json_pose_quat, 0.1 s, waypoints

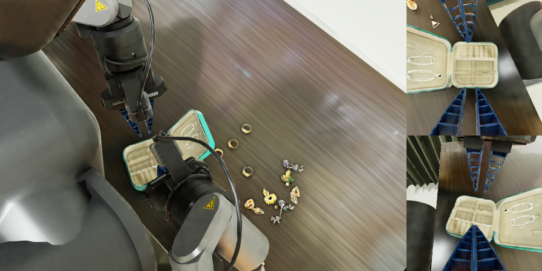R 206 -11 67, 6 76 -64, 100 -7 1, 0. L 230 85 64, -16 -48 -86, -95 31 0, 15. Camera 32 -357 955, 28 35 -89, 78 -62 0
{"right": {"position": [0.206, -0.011, 0.067], "rotation": [0.286, -0.663, -0.618, -0.312], "gripper": 0.000}, "left": {"position": [0.230, 0.085, 0.064], "rotation": [0.213, 0.566, -0.781, 0.156], "gripper": 0.015}}

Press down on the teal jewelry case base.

{"right": {"position": [0.203, -0.006, 0.064], "rotation": [0.288, -0.658, -0.623, -0.310]}, "left": {"position": [0.227, 0.082, 0.063], "rotation": [0.212, 0.557, -0.789, 0.149]}}
